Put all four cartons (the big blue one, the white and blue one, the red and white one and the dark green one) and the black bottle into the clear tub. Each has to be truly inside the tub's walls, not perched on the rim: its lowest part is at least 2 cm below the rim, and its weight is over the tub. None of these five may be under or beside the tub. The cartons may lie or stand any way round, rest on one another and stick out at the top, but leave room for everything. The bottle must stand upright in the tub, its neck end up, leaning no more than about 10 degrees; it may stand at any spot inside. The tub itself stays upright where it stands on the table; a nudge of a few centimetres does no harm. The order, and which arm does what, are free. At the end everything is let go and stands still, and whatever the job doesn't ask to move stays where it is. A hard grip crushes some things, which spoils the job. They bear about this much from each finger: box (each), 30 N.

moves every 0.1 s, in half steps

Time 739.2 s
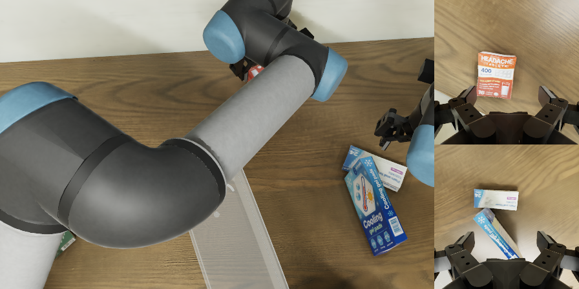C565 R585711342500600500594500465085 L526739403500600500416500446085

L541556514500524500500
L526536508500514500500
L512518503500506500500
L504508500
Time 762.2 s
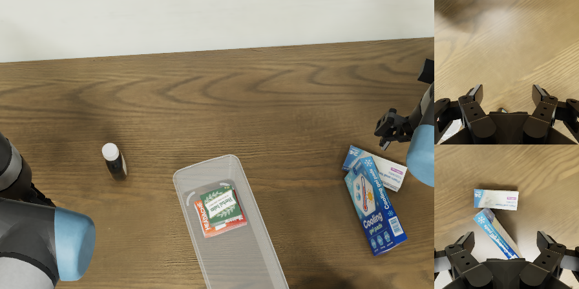C565 R585711342500600500594500465085 L424711320500600500416500554069

L489502489
L500504496
L500504496
L500504498
L500504498
hold
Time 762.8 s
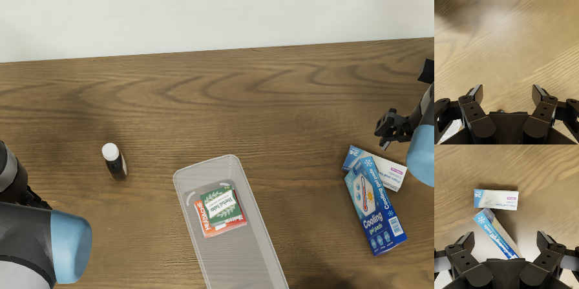C565 R585711342500600500594500465085 L424711319500600500416500554069

hold
hold
R498504496498494500500
R493514488496482500500
R485528475492464500500
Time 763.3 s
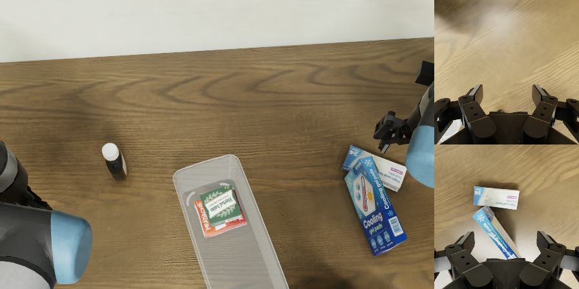C565 R584713341500600499596499471085 L424712319500600500416500554069

R478540465488450499500
R474546458486440499500
R473548456486438501500
R475544456488440501500
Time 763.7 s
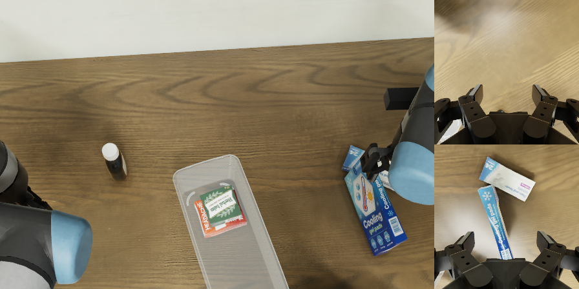C565 R580720334502600491600499507085 L424712319500600500416500554069

R480536465490450501500
R487524475492468502500
R493512490496486502500
R496504496
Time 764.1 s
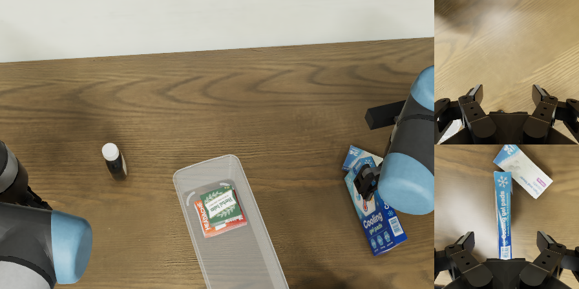C565 R578724330503599487597500525085 L424712319500600500416500554069

hold
hold
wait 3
R500512500500498500465
R500524500500498498465
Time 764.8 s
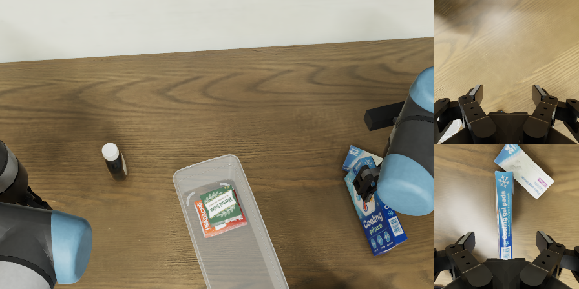C565 R578725330503599487597500526076 L424712319500600500416500554069

R498534500500498498466
R498534500500500500482
R500534500
R500534500
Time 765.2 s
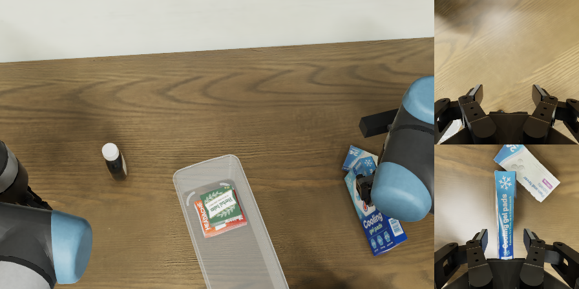C565 R578731330503599487597500526050 L424712319500600500416500554069

R500534500500498500500
R500532498
R500526498
R500520500
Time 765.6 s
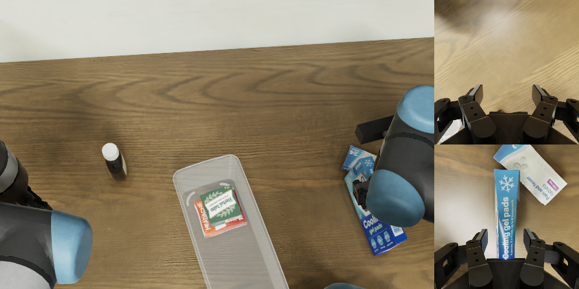C565 R578737329503599488596500527050 L424712319500600500416500554069

R502510500500500500471
R502504500500500500471
R500502500500500500472
R500502500500500500487
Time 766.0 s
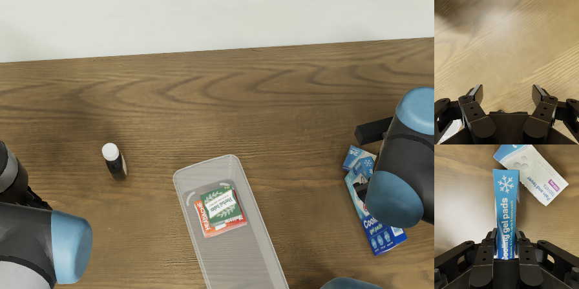C565 R578738329503599488596500527021 L424712319500600500416500554069

hold
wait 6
R496478502
R492454504
R463432510500496498500
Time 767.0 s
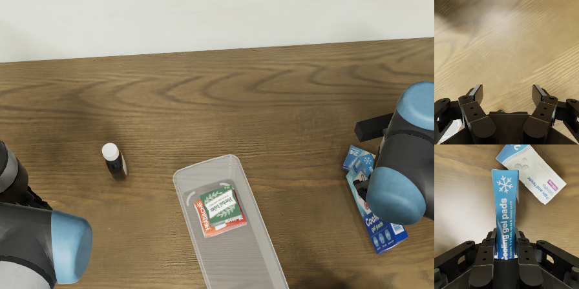C565 R576733330503599487596500528020 L424712319500600500416500554069

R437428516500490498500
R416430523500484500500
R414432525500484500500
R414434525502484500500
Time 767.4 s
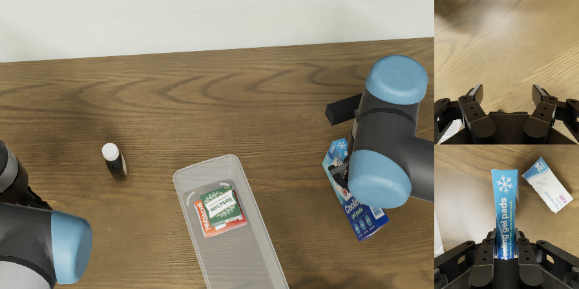C565 R562721333505599487593500536020 L424712319500600500416500554069

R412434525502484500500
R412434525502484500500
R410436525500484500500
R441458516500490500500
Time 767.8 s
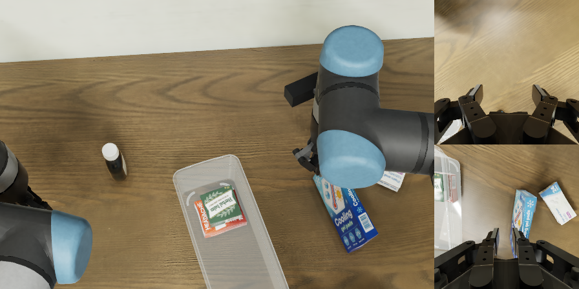C565 R547710337506599488589500545020 L424712319500600500416500554069

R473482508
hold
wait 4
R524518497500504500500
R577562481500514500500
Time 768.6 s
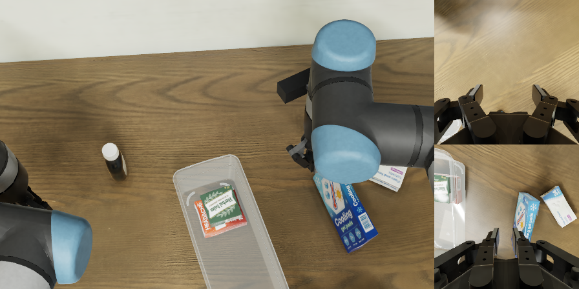C565 R548711337506599488590500544020 L424712319500600500416500554069

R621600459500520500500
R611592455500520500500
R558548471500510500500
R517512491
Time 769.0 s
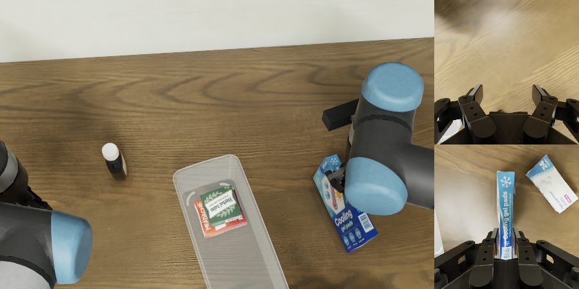C565 R563725331504599487594501535020 L424712319500600500416500554069

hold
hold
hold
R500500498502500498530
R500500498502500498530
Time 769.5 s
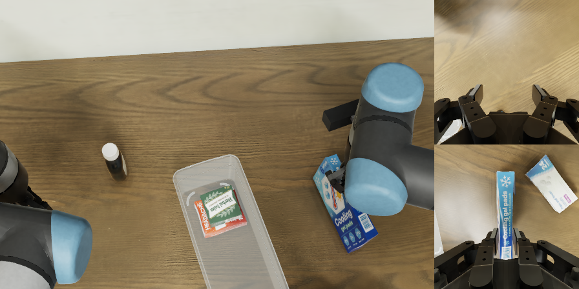C565 R563724331505599488594500535028 L424712319500600500416500554069

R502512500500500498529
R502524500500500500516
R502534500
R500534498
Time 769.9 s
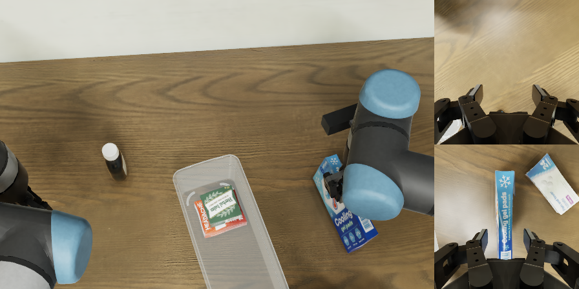C565 R564728331505599488593499535050 L424712319500600500416500554069

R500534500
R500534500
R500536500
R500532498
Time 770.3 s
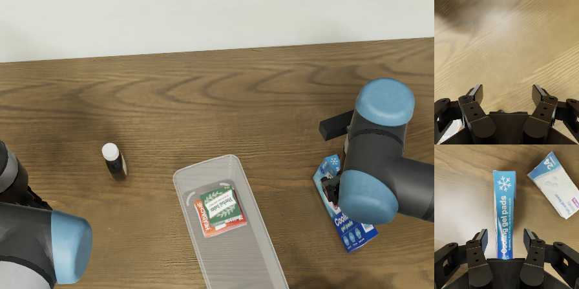C565 R564734331505599488593499535050 L424712319500600500416500554069

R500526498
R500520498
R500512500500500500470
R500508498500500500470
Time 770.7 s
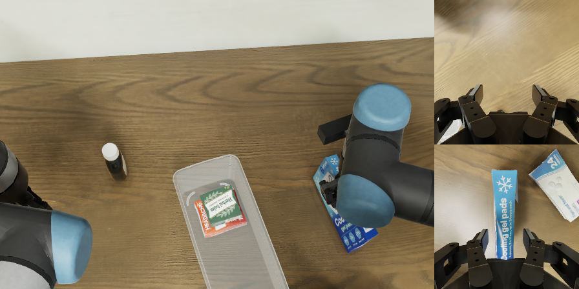C565 R564737331505599488593499536041 L424712319500600500416500554069

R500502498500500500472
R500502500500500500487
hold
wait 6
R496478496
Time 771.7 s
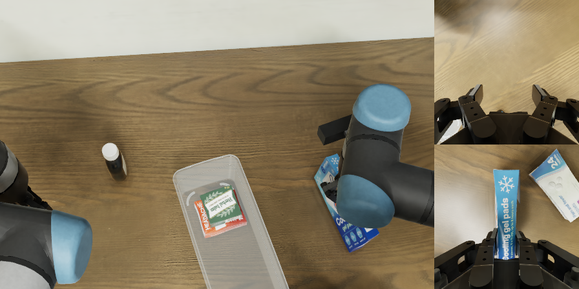C565 R564737331505599488593500536020 L424712319500600500416500554069

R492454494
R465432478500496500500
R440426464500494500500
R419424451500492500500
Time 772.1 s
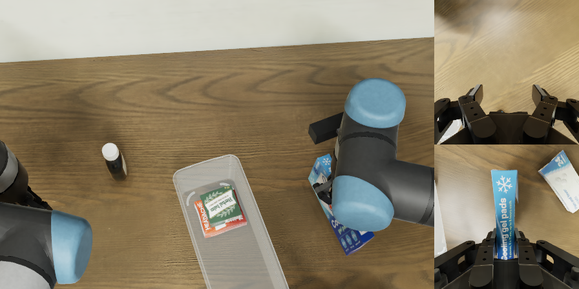C565 R557726326505599488593500538020 L424712319500600500416500554069

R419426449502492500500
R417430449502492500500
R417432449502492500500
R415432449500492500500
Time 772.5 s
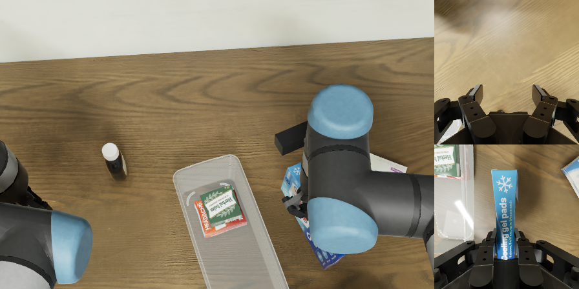C565 R542714317506599488591500542020 L424712319500600500416500554069

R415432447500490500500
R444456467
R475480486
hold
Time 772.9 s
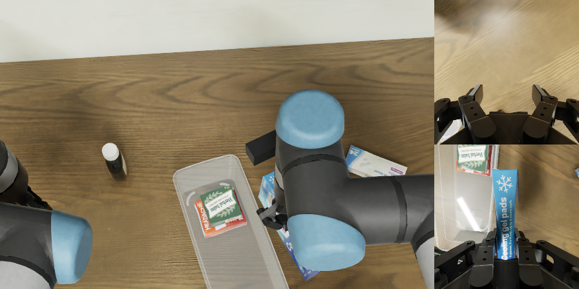C565 R533707311506599489589500546020 L424712319500600500416500554069

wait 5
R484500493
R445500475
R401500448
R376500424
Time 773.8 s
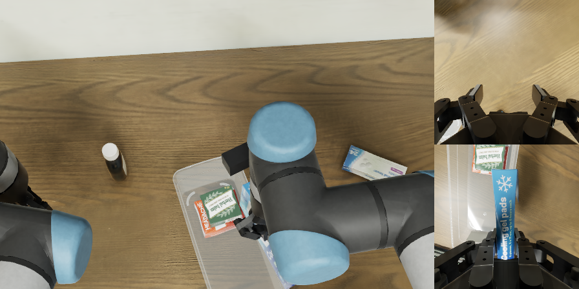C565 R522707305506599489589499545020 L424712319500600500416500554069

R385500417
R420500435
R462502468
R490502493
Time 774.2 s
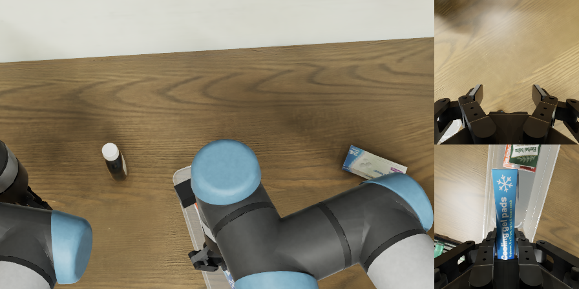C565 R509707295506599489589499546020 L424712319500600500416500554069

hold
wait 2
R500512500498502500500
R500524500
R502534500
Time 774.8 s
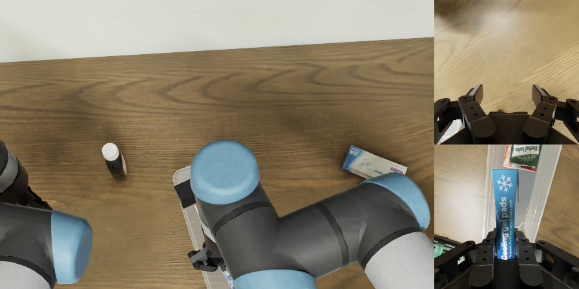C565 R508708295506599488589500545020 L424712319500600500416500554069

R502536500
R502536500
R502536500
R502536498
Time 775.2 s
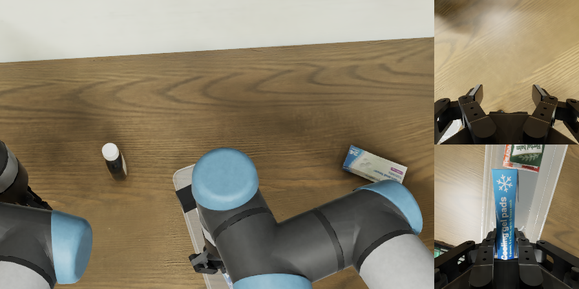C565 R509715296506599488589500545020 L424712319500600500416500554069

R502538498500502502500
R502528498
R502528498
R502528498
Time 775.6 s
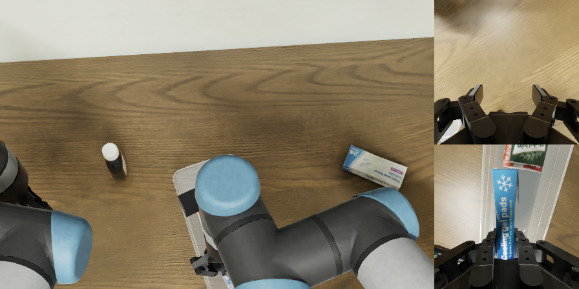C565 R509720296505599488590501544020 L424712319500600500416500554069

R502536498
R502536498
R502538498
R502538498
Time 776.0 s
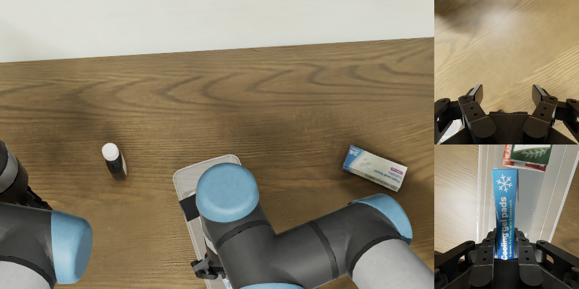C565 R509726296505599488590501544020 L424712319500600500416500554069

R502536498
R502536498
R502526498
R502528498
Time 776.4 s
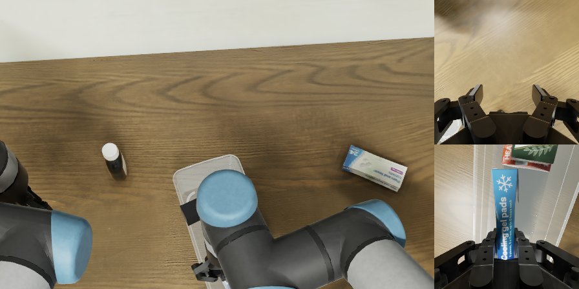C565 R508731296505599488590501544020 L424712319500600500416500554069

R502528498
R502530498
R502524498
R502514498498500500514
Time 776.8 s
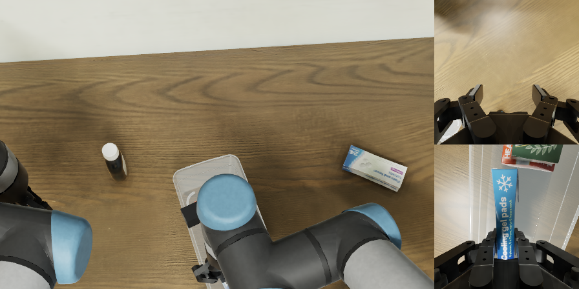C565 R508735296505599488590501544021 L424712319500600500416500554069

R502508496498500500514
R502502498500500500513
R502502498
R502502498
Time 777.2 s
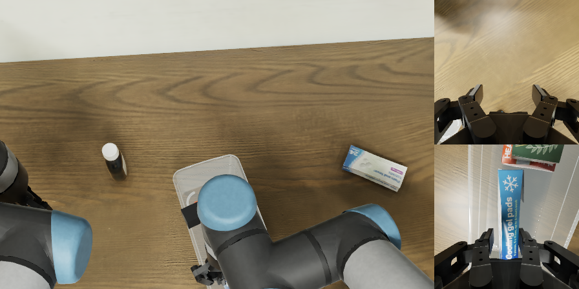C565 R509736296505599488590501544034 L424712319500600500416500554069

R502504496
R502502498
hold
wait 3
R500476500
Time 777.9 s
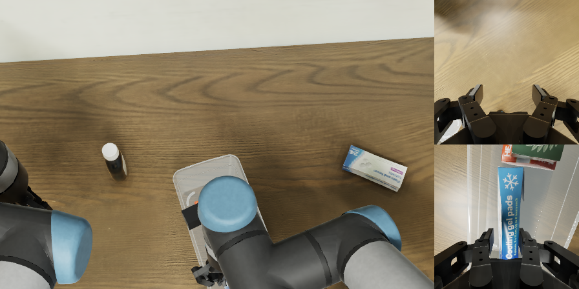C565 R509736295505599488590501544034 L424712319500600500416500554069

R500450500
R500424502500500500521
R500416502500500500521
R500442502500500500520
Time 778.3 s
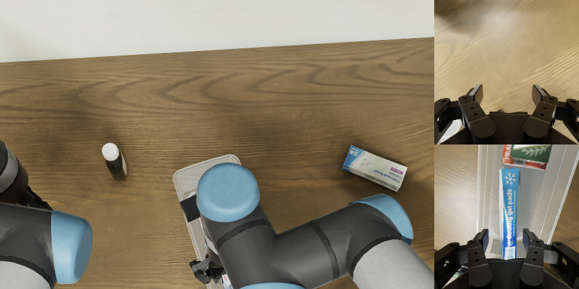C565 R509724295505599488590501544052 L424712319500600500416500554069

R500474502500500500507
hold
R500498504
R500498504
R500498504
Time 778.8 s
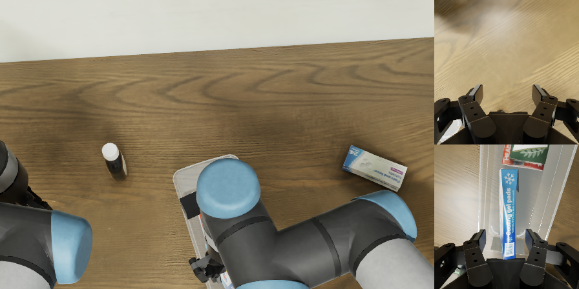C565 R509722295505599488590501544055 L424712319500600500416500554069

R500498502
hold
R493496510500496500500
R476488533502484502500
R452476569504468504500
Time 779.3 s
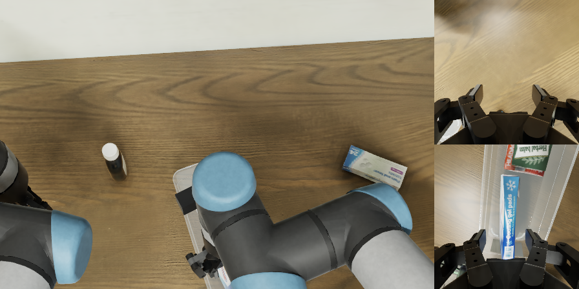C565 R507721299505599488587501549055 L424712319500600500416500554069

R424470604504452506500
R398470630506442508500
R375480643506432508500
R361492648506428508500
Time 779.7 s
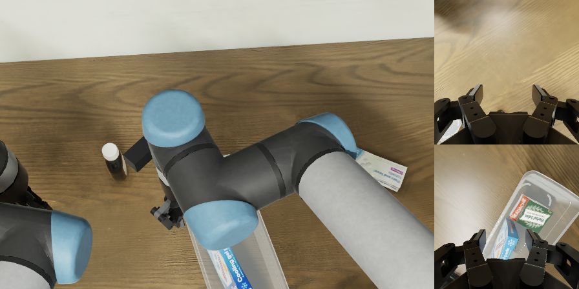C565 R488716323504600493563503577055 L424712319500600500416500554069

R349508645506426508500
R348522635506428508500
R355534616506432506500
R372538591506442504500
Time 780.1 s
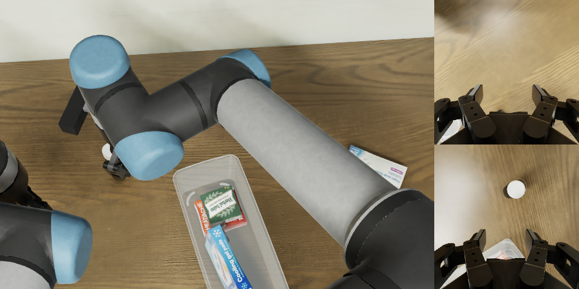C565 R462720347502600498524502597055 L424712319500600500416500554069

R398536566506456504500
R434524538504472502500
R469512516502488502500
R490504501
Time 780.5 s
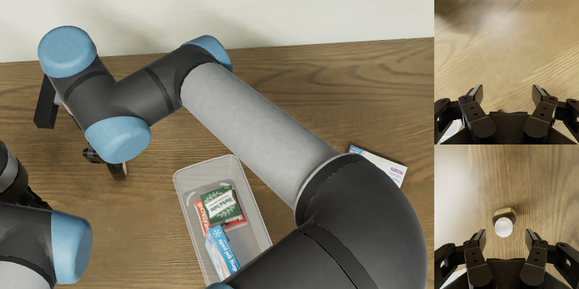C565 R451724354500600500508500600055 L424712319500600500416500554069

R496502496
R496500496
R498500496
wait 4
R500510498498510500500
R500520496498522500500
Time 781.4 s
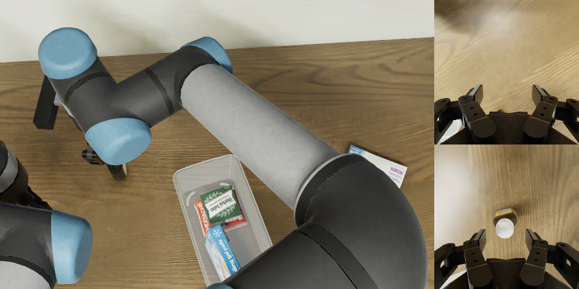C565 R451725353500600500511500599055 L424712319500600500416500554069

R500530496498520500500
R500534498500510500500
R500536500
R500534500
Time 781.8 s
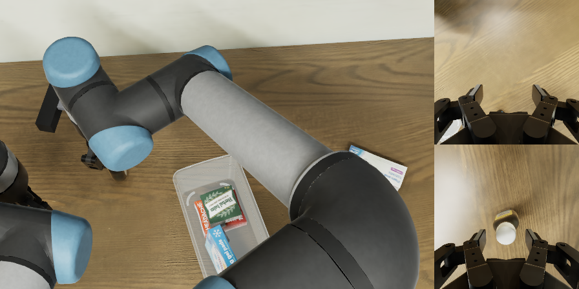C565 R451730353500600500518500598055 L424712319500600500416500554069

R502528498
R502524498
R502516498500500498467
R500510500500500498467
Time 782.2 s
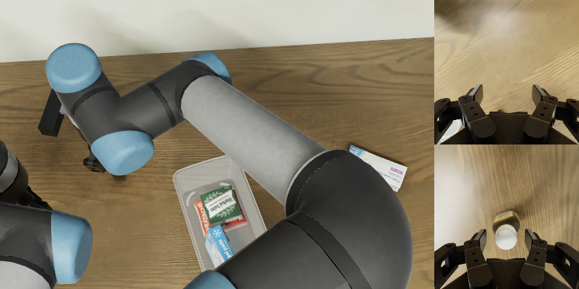C565 R451732353500600500518500598046 L424712319500600500416500554069

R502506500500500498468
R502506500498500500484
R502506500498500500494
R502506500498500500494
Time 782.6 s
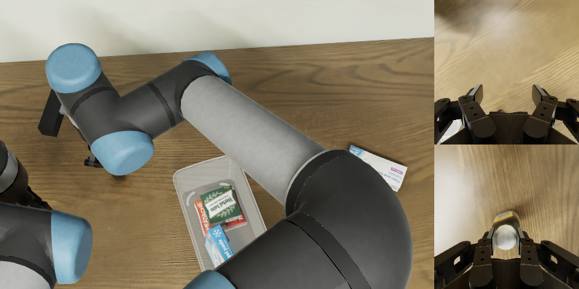C565 R451733353500600500518500598028 L424712319500600500416500554069

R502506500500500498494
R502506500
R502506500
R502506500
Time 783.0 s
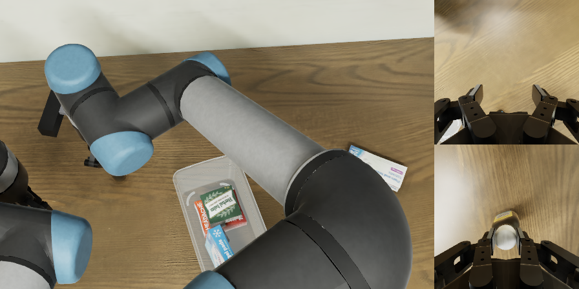C565 R451733353500600500518500598028 L424712319500600500416500554069

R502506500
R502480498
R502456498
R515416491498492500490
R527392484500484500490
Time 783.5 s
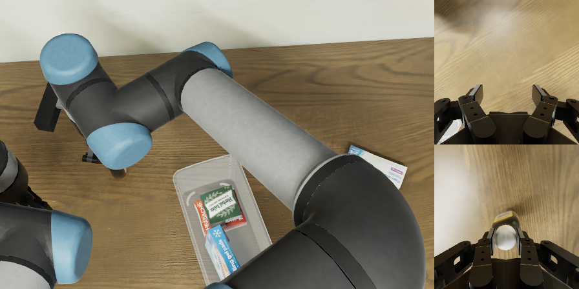C565 R452724352501600499515501599028 L424712319500600500416500554069

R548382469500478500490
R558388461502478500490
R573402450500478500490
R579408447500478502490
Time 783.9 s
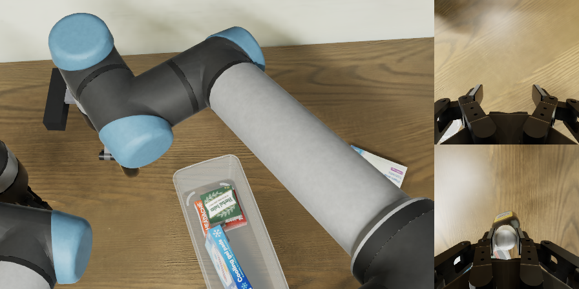C565 R463704344501600499501501600028 L424712319500600500416500554069

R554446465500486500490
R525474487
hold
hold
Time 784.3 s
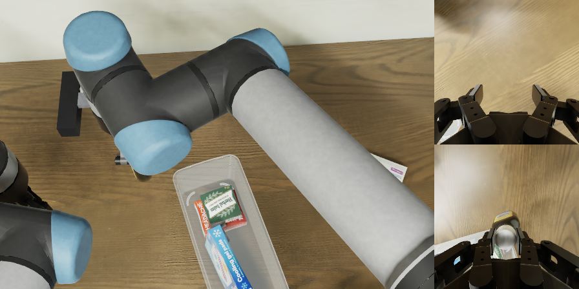C565 R468700341501600499497501600028 L424712319500600500416500554069

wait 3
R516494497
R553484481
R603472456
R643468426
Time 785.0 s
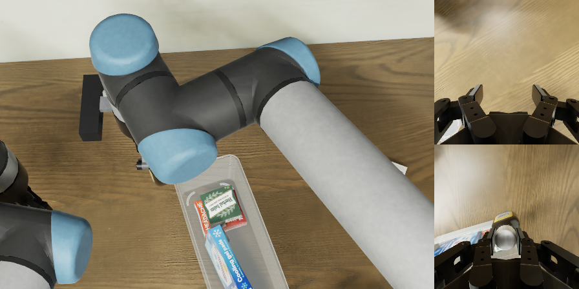C565 R479696336500600500497500600028 L424712319500600500416500554069

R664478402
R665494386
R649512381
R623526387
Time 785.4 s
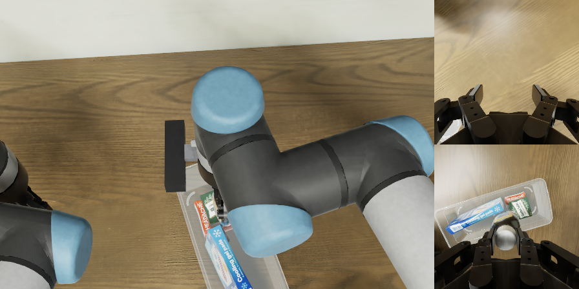C565 R508695316500600500497500600028 L424712319500600500416500554069

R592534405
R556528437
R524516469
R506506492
